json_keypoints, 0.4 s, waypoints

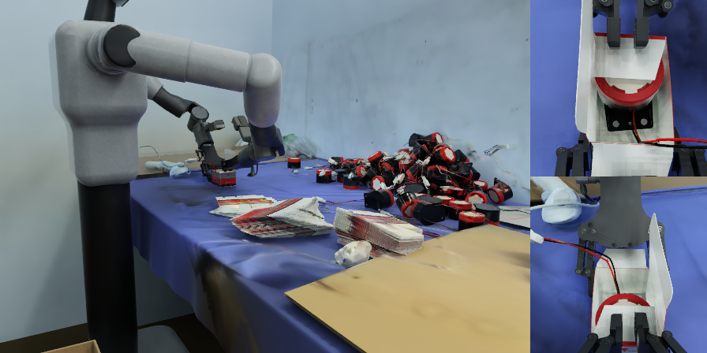R 400 126 61, 0 93 -37, 100 0 0, 10. L 396 194 21, 1 -71 -71, -100 -1 0, 58. Camera -222 -1248 314, 48 86 -18, 87 -48 0
{"right": {"points": [399.7, 14.3, 105.0, 384.5, 125.7, 60.5, 414.7, 125.8, 60.6]}, "left": {"points": [394.9, 279.1, 105.6, 357.2, 193.8, 20.7, 434.7, 194.9, 20.6]}}

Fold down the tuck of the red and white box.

{"right": {"points": [401.3, -10.9, 108.2, 381.2, 103.8, 73.9, 416.9, 104.5, 73.9]}, "left": {"points": [395.9, 279.5, 105.3, 360.3, 194.2, 20.8, 431.6, 194.5, 20.5]}}
